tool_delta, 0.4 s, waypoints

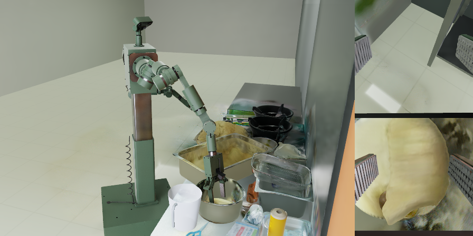R 189 862 1247, 12 96 -24, -71 -8 -69, 75. L 173 914 2659, 71 68 18, 25 -2 -97, 85. Base. Head -47 45. Camera 948, 0 34 94, 100 0 0

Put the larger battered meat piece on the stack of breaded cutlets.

R491505565504500503488 L500500500 B500500500 E500500
